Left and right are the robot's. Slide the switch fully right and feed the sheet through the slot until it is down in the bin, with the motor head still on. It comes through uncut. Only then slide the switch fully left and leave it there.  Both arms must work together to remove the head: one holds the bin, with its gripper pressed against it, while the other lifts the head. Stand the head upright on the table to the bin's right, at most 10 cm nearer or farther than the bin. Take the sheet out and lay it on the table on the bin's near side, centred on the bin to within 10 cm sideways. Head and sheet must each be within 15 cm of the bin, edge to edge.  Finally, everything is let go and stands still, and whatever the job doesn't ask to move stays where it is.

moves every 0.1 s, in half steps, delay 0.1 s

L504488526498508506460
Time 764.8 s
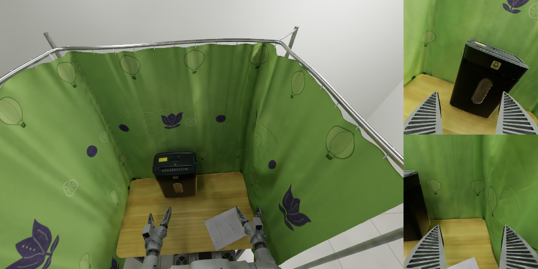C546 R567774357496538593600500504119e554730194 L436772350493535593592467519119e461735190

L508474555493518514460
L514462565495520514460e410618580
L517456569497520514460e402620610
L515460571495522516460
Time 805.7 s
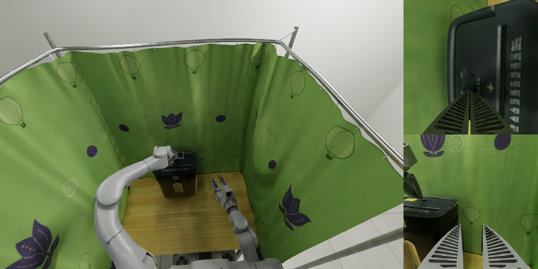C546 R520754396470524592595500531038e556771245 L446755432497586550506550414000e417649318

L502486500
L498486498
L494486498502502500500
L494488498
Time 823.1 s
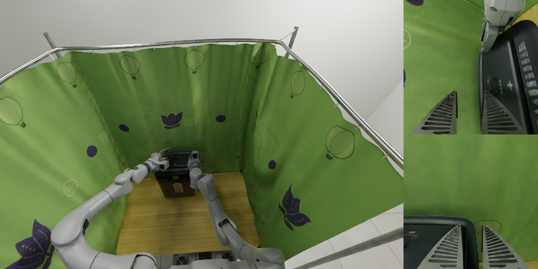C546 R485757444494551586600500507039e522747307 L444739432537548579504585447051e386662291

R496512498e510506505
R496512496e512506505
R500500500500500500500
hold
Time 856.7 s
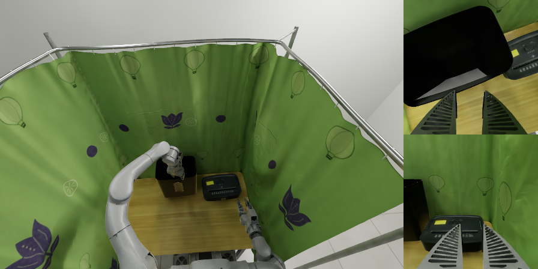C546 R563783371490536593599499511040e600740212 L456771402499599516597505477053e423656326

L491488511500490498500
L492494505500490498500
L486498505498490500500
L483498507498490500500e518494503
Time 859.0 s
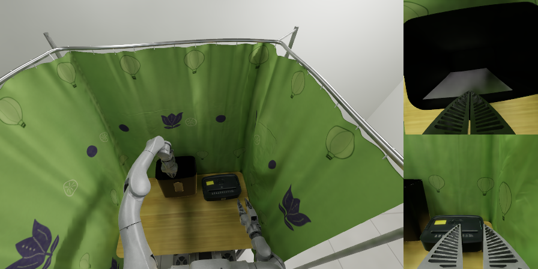C546 R563783371490536593599499511040e600740212 L446778410500600508600500497000e437666334

L494522498e506512504
L496518498e510512505
L498512500
L498512502e504512504
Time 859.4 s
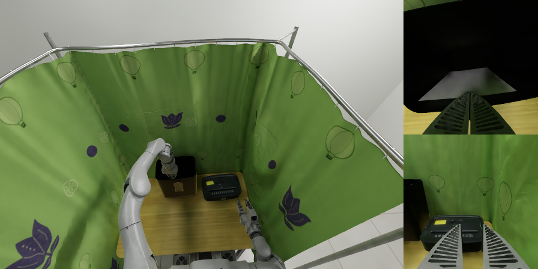C546 R563783371490536593599499511040e600740212 L446782409500600507600500497000e437667334

L496510502e504512504
L498510500
L498510500
L498514500
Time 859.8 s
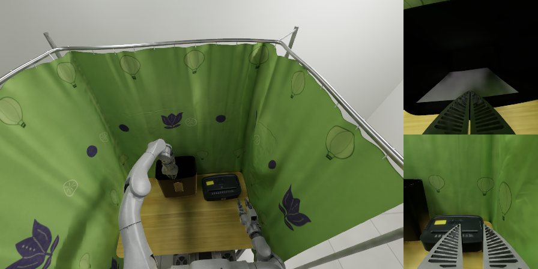C546 R563783371490536593599499511040e600740212 L446784409500600508600500497000e437667335

L496512500e504512504
L496506500
L496502500
L496502500
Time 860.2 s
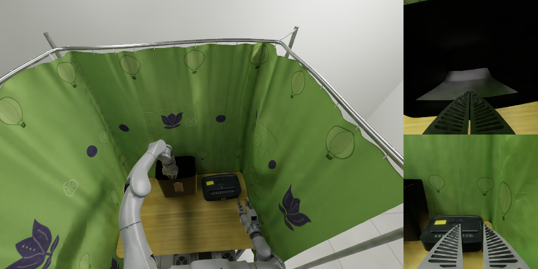C546 R563783371490536593599499511040e600740212 L446785409500600507600500497000e437668335

L496502500
L494500500
L494500500
L494500500e504508502
Le504508502
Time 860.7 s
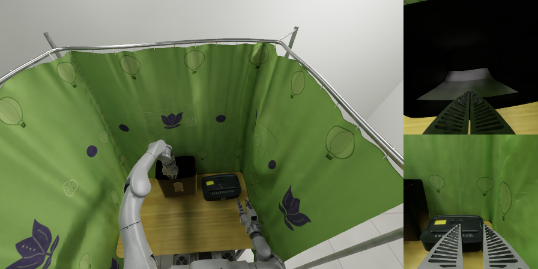C546 R563783371490536593599499511040e600740212 L446785409500600507600500497000e437668335

Le504508502
Le504508502
L499502510e523520510
L499504518e543534515
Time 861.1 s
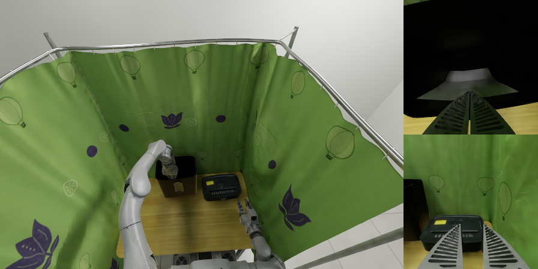C546 R563783371490536593599499511040e600740212 L445785410499600508600501498000e438668335

L502506532506512500500
L503504544514522503500e498498500
L507502549516522503500
L506498555518522503500
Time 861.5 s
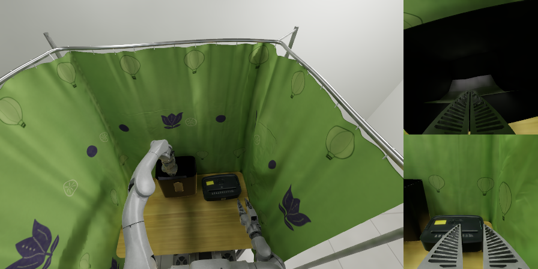C546 R563783371490536593599499511040e600740212 L444786419498599516599505486000e440669335

L506492555522524503500
L508490553522524503500
L507474539522526505500
L508462525521528509500
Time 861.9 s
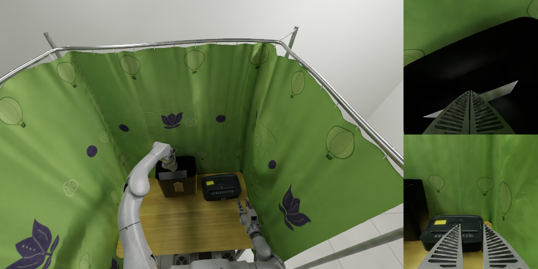C546 R563783371490536593599499511040e600740212 L444784429497595531595513470000e433664332

L503456518523526510500
L503456518523526510500
L503468514519526513500
L503480512517528517500
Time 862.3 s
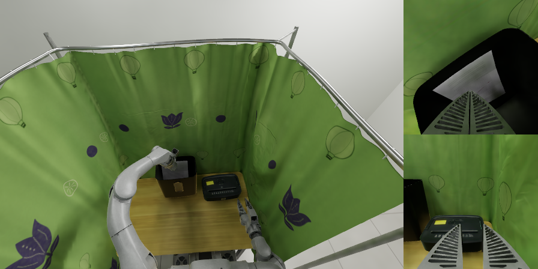C546 R563783371490536593599499511040e600740212 L443776432495589545585527455000e425658327

L503494510515528519500e479496489
L505500508513526519500e484502493
L508506505511526519500
L506510504509528521500
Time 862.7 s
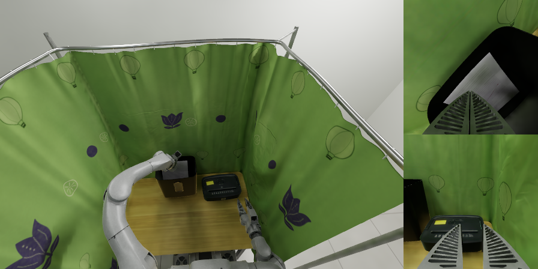C546 R563783371490536593599499511040e600740212 L443776434492583555570544443000e422656325

L506506506511528521500
L510506507511528521500
L510506507511526521500
L510506507511526521500
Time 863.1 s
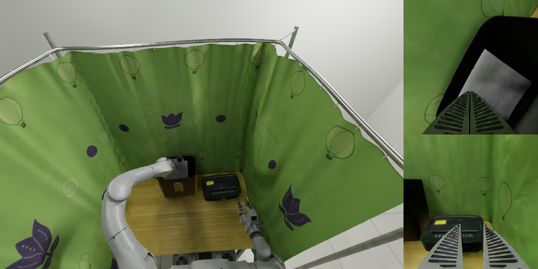C546 R563783371490536593599500511040e600740212 L442777436490577563550559436000e421656325

L510506507511528521500
L508506507511528521500e494508502
L508506507511528521500e494510502
L504514502509526521500
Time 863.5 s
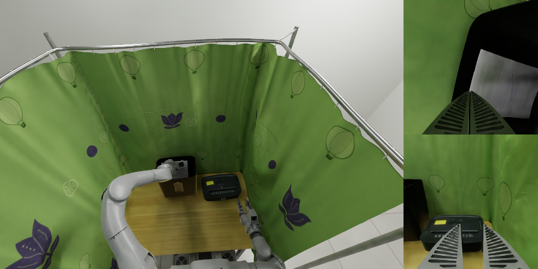C546 R563783371490536593599500511040e600740212 L442777439491570571526570434000e422657326

L506512502509526521500
L510508505511528521500
L510504503507516513500
L510504499
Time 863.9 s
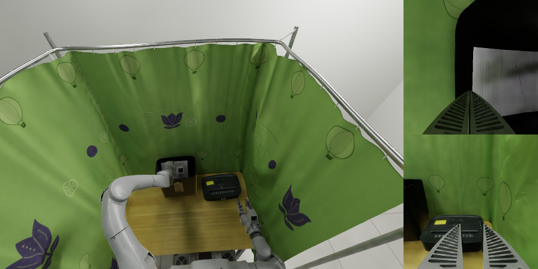C546 R563783371490536593599500511040e600740212 L442779440494564577505577436000e422658326

L506502498
L502504496
L502504496
L500504496
L500504496
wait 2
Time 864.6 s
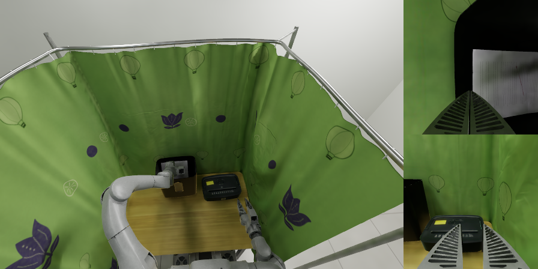C546 R563783371490536593599500511040e600740212 L443779439494564577505577436000e422658327

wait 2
L500500500500500500540
L500500500500500500540
L500500500500500500540
L500500500500500500522
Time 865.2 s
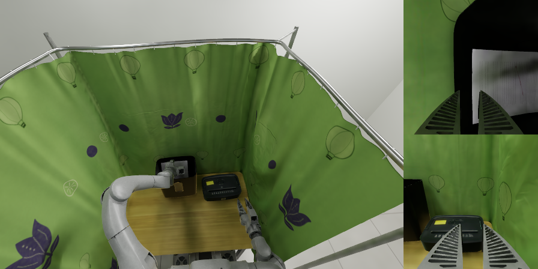C546 R563783371490536593599500511040e600740212 L443779439494564577505577436044e422658327

L500500500500500500512
hold
hold
hold
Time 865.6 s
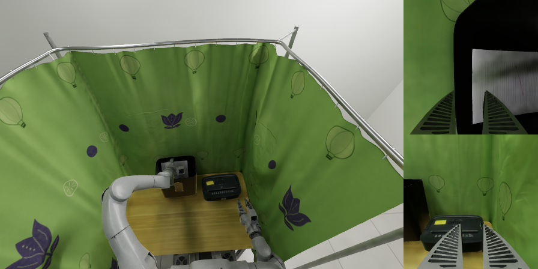C546 R563783371490536593599500511040e600740212 L443779439494564577505577436055e422659327

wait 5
L499520512506500500471
L496538524514500501471
L497536516510500501488
L503532512508500501500
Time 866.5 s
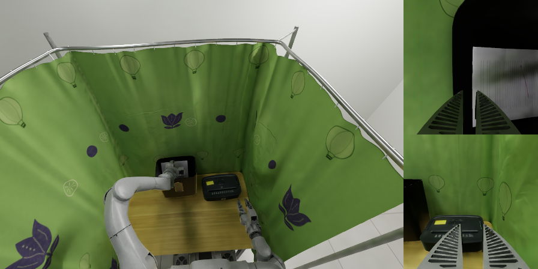C546 R563783371490536593599500511040e600740212 L442784442493560580505580441024e423664329

L505524520508502501500
L501530516506502500500
L501518514506500498500
L503512512
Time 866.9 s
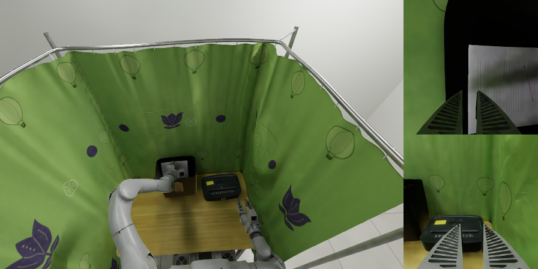C546 R563783371490536593599500511040e600740212 L441789445493556583505583445025e424670332

L505508514
L505508514
L505506510
L505504510
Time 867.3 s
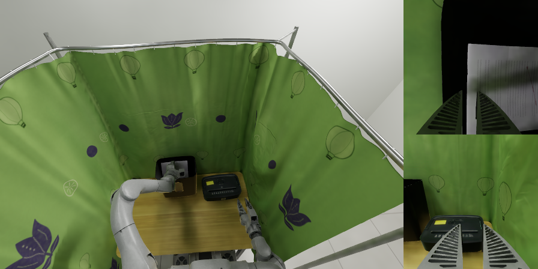C546 R563783371490536593599500511040e600740212 L441791447492555583505583445025e425673333

L505504512
L505506512
L503504510
L506502506
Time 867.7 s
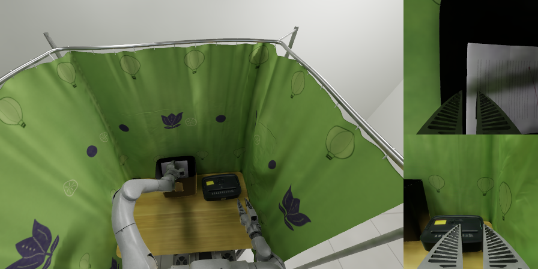C546 R563783371490536593599500511040e600740212 L441792449492555583505583445025e426674334

L506498504
L506498502
L504498502e492504497
L504498502
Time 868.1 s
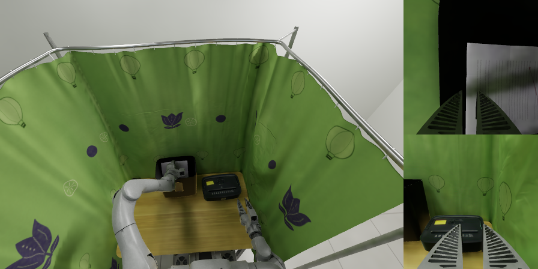C546 R563783371490536593599500511040e600740212 L442791449493555583505584445025e426675334

hold
hold
L498500500500502502475
L500500500500502502475
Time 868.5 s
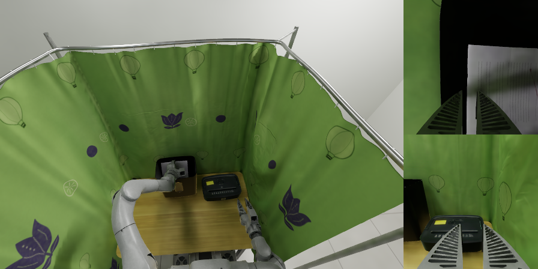C546 R563783371490536593599500511040e600740212 L442792449494555583505584445008e425675334

L500498500502500500493
L500498502502500500495
L500500502500500500495
L500498502500500500495
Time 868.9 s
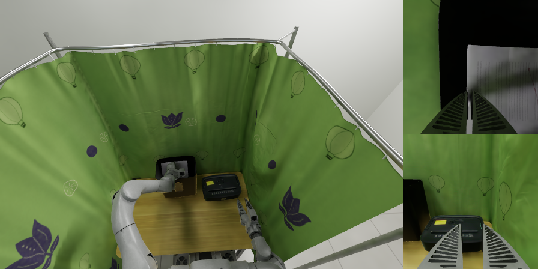C546 R563783371490536593599500511040e600740212 L442792449493555583505584445007e425675333

hold
hold
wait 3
L500498500500500500521
L500500500500500500521
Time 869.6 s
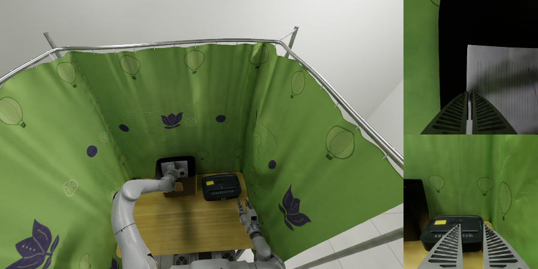C546 R563783371490536593599500511040e600740212 L442792449493555583505584445010e425675333

L500500500500500500516
hold
hold
hold
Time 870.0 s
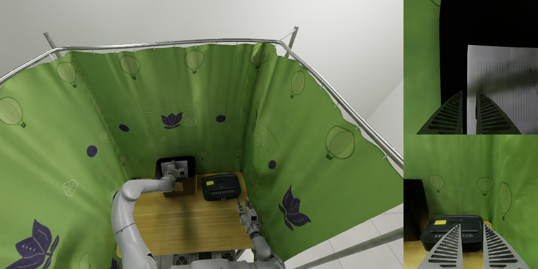C546 R563783371490536593599500511040e600740212 L442791449493555584505584446025e425675334

hold
L500502502
L500502504
L502504504
L502504506
L502504506
L502504504
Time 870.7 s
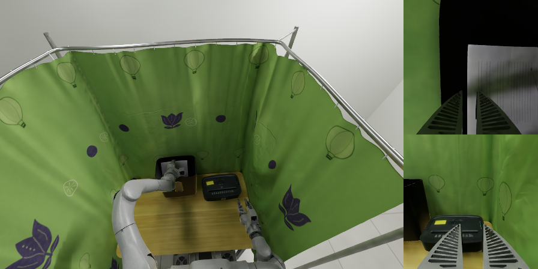C546 R563783371490536593599500511040e600740212 L442791451493554584505584446025e425676334

L500500500
hold
hold
hold
L500500500500500500476
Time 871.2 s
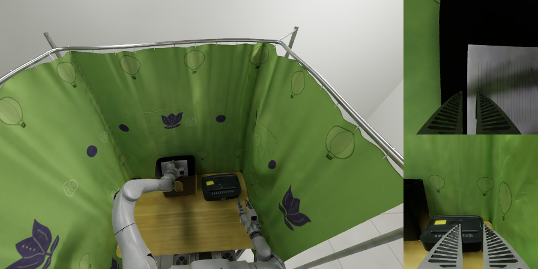C546 R563783371490536593599500511040e600740212 L442791451493555584505584446016e425676334

L500500500500500500475
L500502500500500500493
L500502500500500500494
L500502500500500500494
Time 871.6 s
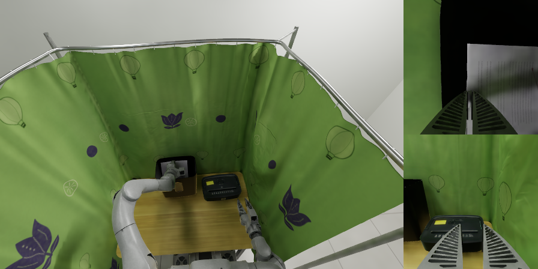C546 R563783371490536593599500511040e600740212 L442791451493555584505584446007e425676334

hold
hold
hold
hold
hold
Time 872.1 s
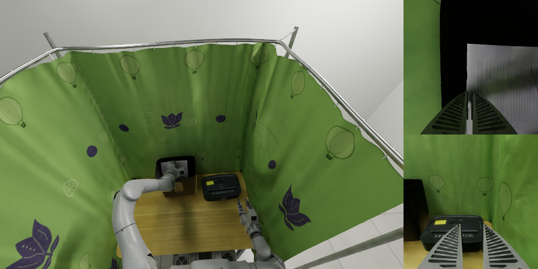C546 R563783371490536593599500511040e600740212 L442792451493555583505584446007e425676334

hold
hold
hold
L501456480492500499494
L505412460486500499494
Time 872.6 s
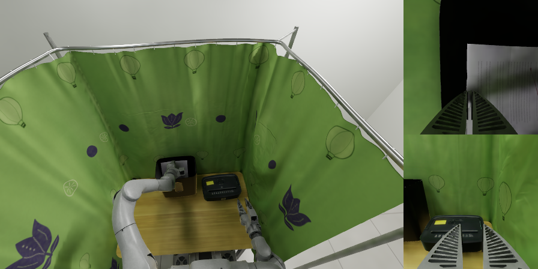C546 R563783371490536593599500511040e600740212 L442791449494557582504582443007e425671332

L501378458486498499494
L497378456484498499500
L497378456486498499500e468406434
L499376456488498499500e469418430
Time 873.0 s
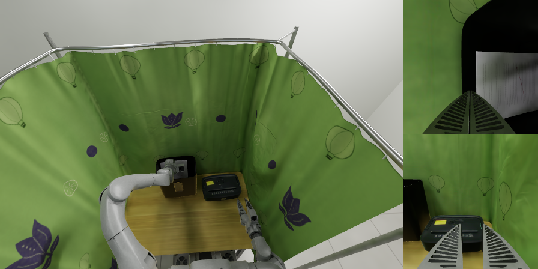C546 R563783371490536593599500511040e600740212 L443769439494566574505575434000e421655324

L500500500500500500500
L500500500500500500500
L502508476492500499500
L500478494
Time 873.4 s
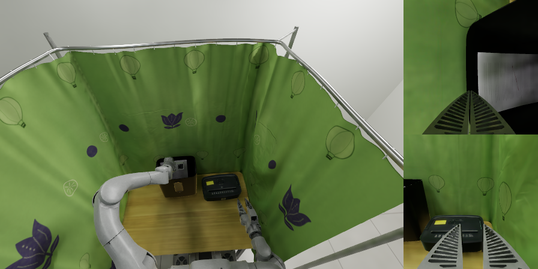C546 R563783371490536593599500511040e600740212 L444764437495568573505573432000e418650320

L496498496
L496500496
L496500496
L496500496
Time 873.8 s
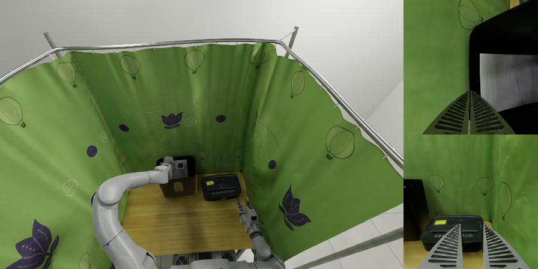C546 R563783371490536593599500511040e600740212 L444763437495568573505573432000e418649319

L498502496
L498502498
hold
hold
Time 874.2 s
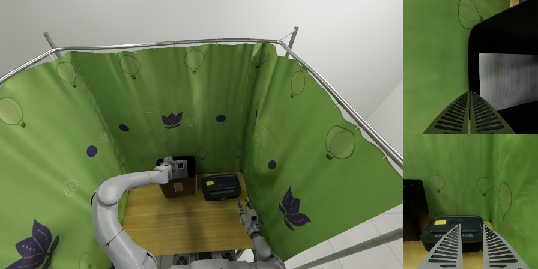C546 R563783371490536593599500511040e600740212 L443764436495568573505573432000e418650319

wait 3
L498528506506498500527
L495558510512498501527
L496554502506498500519
L496558502506498500500
L495560514514498503500
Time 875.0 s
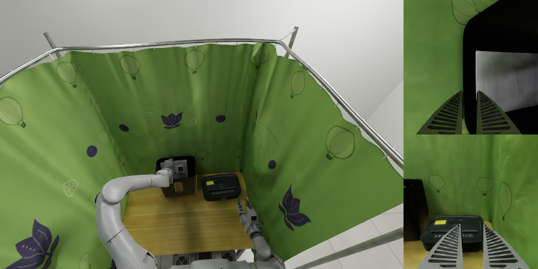C546 R563783371490536593599500511040e600740212 L443772439493563578506578438026e418657323

L496554504508500503500
L499550508506500500500e495552520
L498546524510500501500e498562522
L493542514
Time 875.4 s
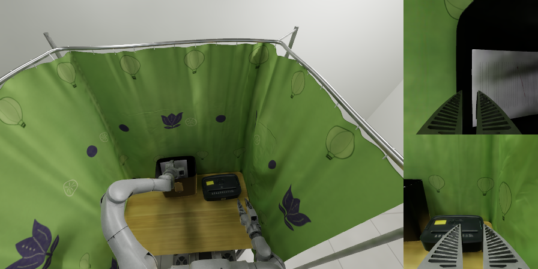C546 R563783371490536593599500511040e600740212 L442782441492557581506582443026e418666328

L497534516504500500500
L504522530506502500500
L506522526506502500500
L506516522
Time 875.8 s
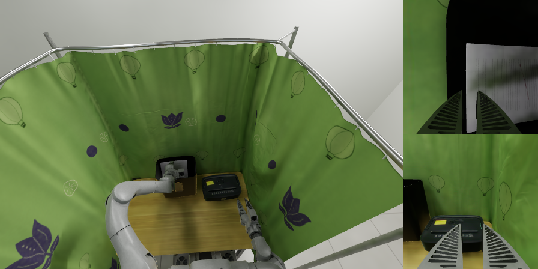C546 R563783371490536593599500511040e600740212 L440788445491556583506583445026e419673331

L507514520
L507510519
L509508515
L509506515
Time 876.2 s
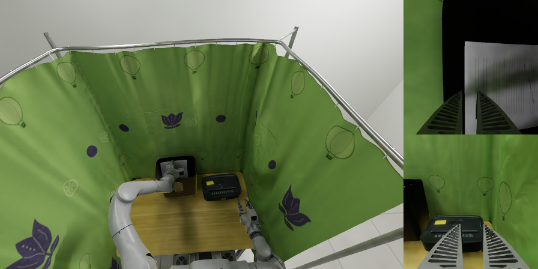C546 R563783371490536593599500511040e600740212 L439790448491555583506584445026e421676332

L509504513
L509504513
L509504513
L507506513
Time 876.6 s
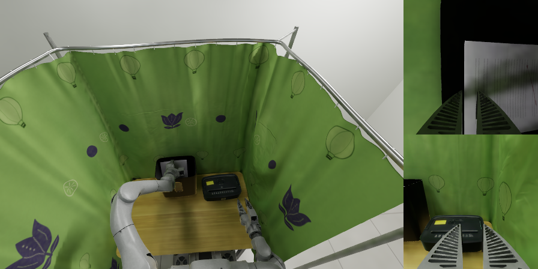C546 R563783371490536593599500511040e600740212 L439791450491555583506584445026e422677333

L507504509
L508500505
L500500500500500500500
L500500500
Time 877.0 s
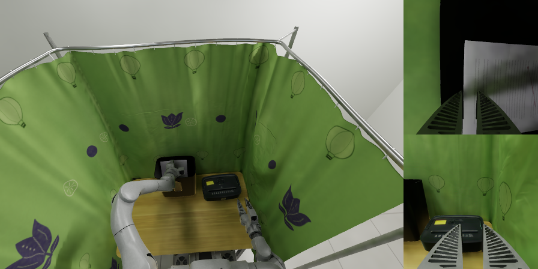C546 R563783371490536593599500511040e600740212 L439792450491555583506583445026e422678333

hold
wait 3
L502496502
L502494504
L502490504
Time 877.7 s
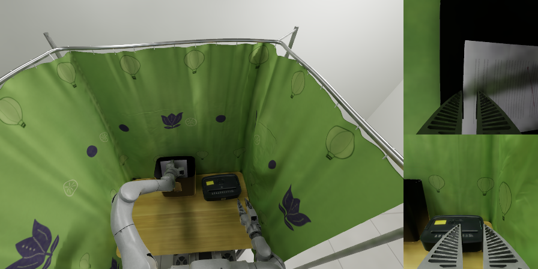C546 R563783371490536593599500511040e600740212 L440792450491556583506583445026e422677333

L504488506
L504490506
L504492504
L502494504
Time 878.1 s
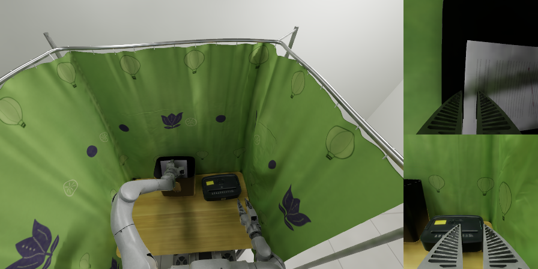C546 R563783371490536593599500511040e600740212 L440791451491556582506583445026e422677333

L502494504
L502494502
L502494502
L502496502
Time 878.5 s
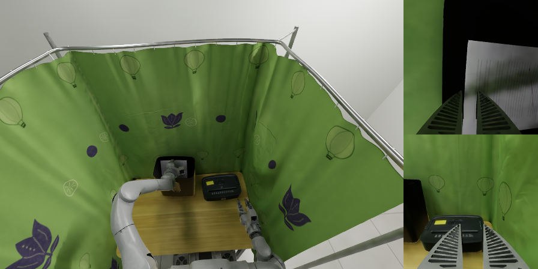C546 R563783371490536593599500511040e600740212 L440791451491556583506583445026e422677333

hold
hold
hold
L500498500500500500474
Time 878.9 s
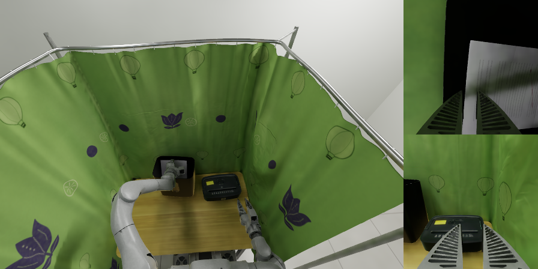C546 R563783371490536593599500511040e600740212 L440790451491555583506583445026e422677333

L500500500500500500474
L500502500500500500492
L500502498500500500493
L500502498500500500493
